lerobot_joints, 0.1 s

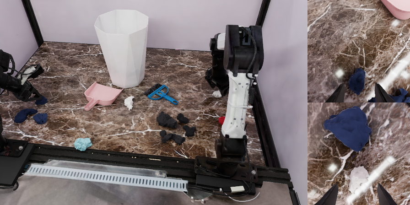R joints 7 114 79 -50 9 54, 386 -399 38, 10 -15 -98, -78 -63 2, 61. L joints 9 67 27 -24 27 44, 248 359 55, 44 -41 -80, -66 -75 2, 44. Camera -486 -221 767, 72 9 -69, 12 -99 0
{"right_j1.pos": 7.4, "right_j2.pos": 114.2, "right_j3.pos": 79.5, "right_j4.pos": -50.2, "right_j5.pos": 9.4, "right_j6.pos": 54.2, "right_grip.pos": 64, "left_j1.pos": 9.5, "left_j2.pos": 67.4, "left_j3.pos": 26.9, "left_j4.pos": -24.5, "left_j5.pos": 27.3, "left_j6.pos": 43.5, "left_grip.pos": 47}

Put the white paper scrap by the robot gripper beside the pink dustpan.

{"right_j1.pos": 6.7, "right_j2.pos": 114.9, "right_j3.pos": 76.8, "right_j4.pos": -46.8, "right_j5.pos": 8.1, "right_j6.pos": 53.0, "right_grip.pos": 65, "left_j1.pos": 9.2, "left_j2.pos": 64.7, "left_j3.pos": 30.6, "left_j4.pos": -29.7, "left_j5.pos": 27.0, "left_j6.pos": 42.6, "left_grip.pos": 46}
